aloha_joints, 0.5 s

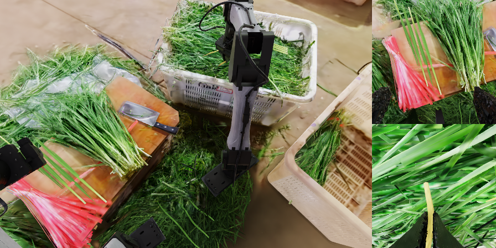R joints -38 130 115 -74 1 41, 350 -489 375, 0 -3 -100, -98 -17 0, 8. L joints 11 77 99 -83 7 11, 277 248 611, 48 -3 -88, -3 -100 1, 94. Camera -41 12 1066, 34 -24 -91, -60 -80 -1
[0.196, 1.338, 1.720, -1.457, 0.124, 0.189, 1.00, -0.666, 2.271, 2.013, -1.288, 0.026, 0.720, 0.09]

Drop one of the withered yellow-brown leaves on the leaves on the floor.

[0.196, 1.338, 1.720, -1.457, 0.124, 0.189, 1.00, -0.666, 2.283, 2.168, -1.436, 0.023, 0.729, 0.03]
